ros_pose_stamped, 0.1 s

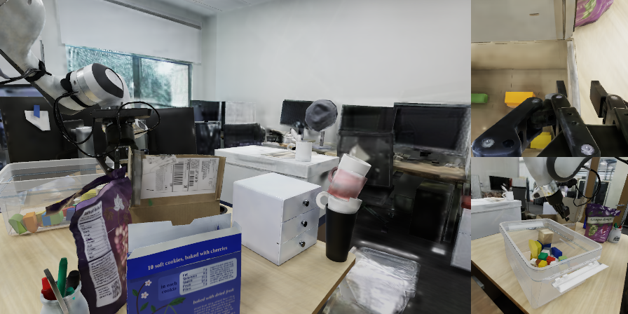R 554 20 150, -27 -59 -76, -87 48 -6, 31. Camera 174 -614 377, 78 58 -21, 60 -80 4
pose: {position: {x: 0.5538, y: 0.0198, z: 0.1503}, orientation: {x: 0.467, y: -0.814, z: 0.198, w: 0.282}}
gripper: {position: 0.0312}

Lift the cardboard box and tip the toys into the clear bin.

pose: {position: {x: 0.5457, y: 0.0049, z: 0.1206}, orientation: {x: 0.469, y: -0.814, z: 0.198, w: 0.279}}
gripper: {position: 0.0318}
